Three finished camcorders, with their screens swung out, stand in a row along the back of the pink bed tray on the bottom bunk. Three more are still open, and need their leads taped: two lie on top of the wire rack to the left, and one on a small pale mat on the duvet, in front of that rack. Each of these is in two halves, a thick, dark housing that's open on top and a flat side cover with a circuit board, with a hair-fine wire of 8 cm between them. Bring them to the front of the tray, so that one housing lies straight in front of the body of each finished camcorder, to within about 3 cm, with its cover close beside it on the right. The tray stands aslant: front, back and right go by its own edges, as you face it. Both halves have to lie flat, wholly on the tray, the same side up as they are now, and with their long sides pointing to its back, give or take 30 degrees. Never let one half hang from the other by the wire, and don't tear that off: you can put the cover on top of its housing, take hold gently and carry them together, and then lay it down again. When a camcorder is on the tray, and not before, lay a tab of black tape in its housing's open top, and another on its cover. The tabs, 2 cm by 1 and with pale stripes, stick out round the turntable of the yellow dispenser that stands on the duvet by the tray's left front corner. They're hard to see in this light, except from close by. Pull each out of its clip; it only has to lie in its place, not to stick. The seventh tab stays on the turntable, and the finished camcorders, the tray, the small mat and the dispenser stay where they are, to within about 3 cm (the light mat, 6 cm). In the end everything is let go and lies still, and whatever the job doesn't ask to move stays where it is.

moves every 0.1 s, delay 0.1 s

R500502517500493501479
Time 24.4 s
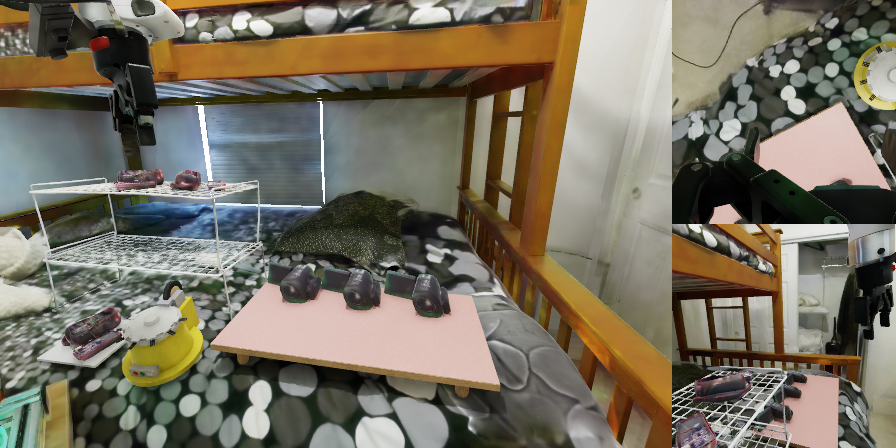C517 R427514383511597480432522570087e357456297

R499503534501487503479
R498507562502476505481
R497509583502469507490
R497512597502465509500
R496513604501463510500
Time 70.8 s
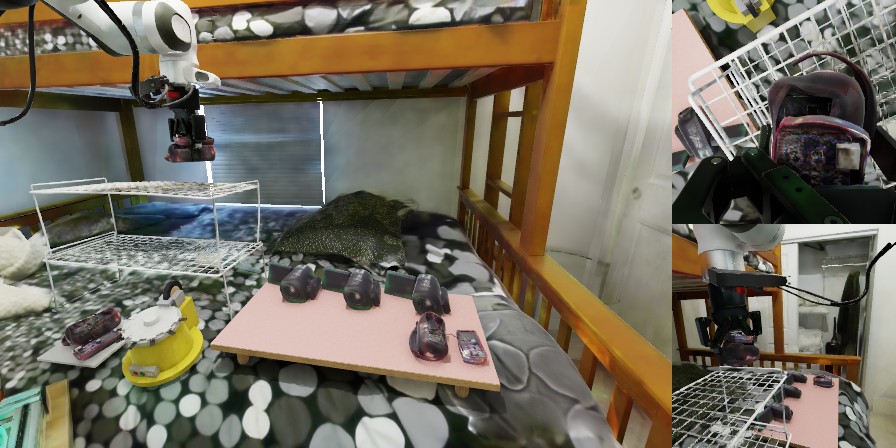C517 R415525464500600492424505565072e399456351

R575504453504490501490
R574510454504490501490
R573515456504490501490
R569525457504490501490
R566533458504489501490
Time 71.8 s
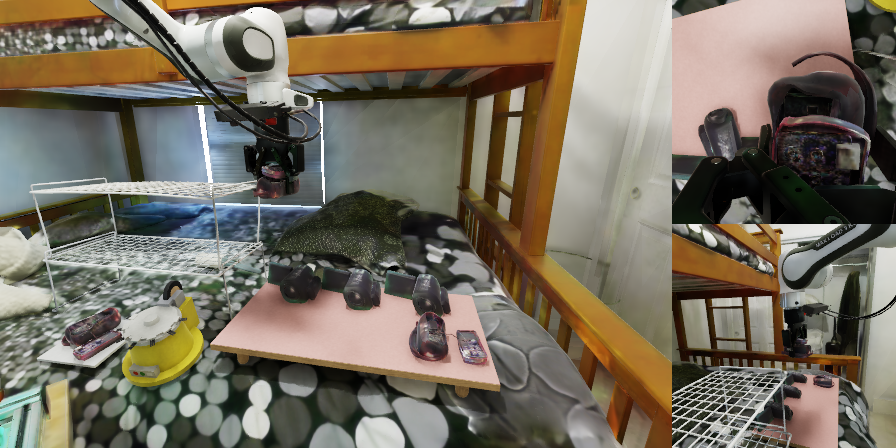C517 R472545431501600494410503544072e405453339

R548569469504490500490
R549571470504490500490
R552571470503490500490
R553570469503490499490
R554570469503490499490
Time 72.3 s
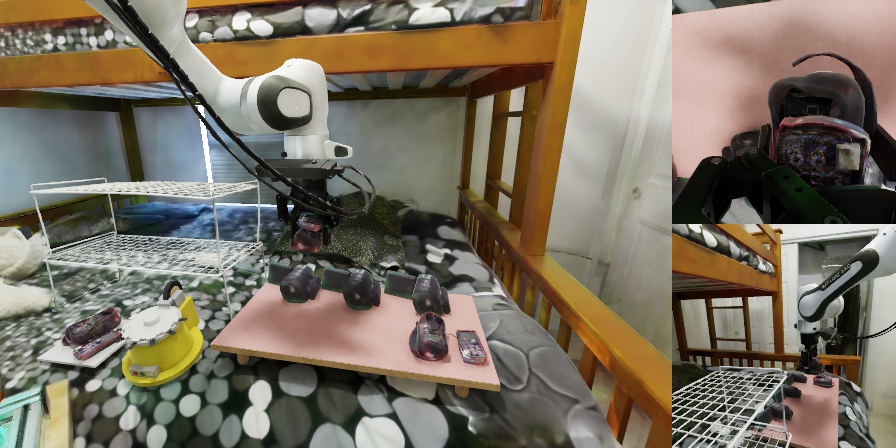C517 R493573417500600496405501533072e416457342

R547567474503490498490
R540565478503490498490
R528559486502493498490
R519553492502495498490
R511547498502497498490
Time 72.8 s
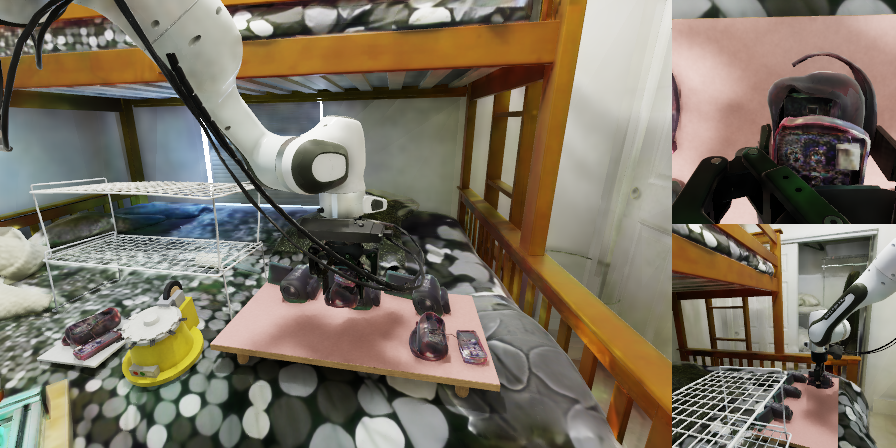C517 R505594408500600497403501525072e427464345

R507542502502498498490
R505533503502499498490
R505526503
R505520504
R505517504502500498490
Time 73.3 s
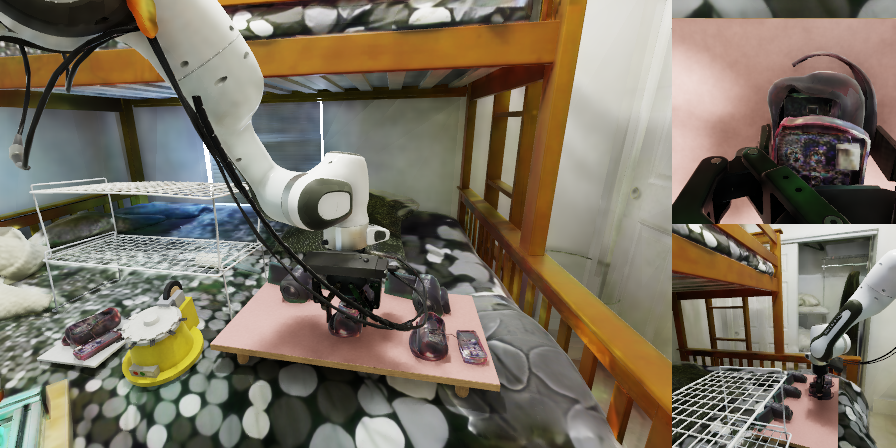C517 R505607407500600497403501524072e433469348

R505514504502500498490
R504512504502500498490
R504509504502500498490
R504508504502500498490
R504506504502500498490
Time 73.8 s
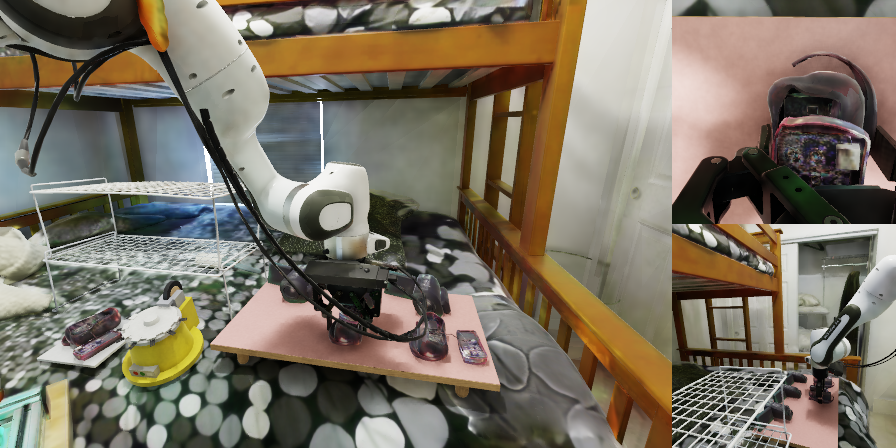C517 R505610407499600497403500523072e435471349

R504505504502500498490
R504504504502500498490
R504504504502500498490
R503503503502500498516
R501502502502501499516
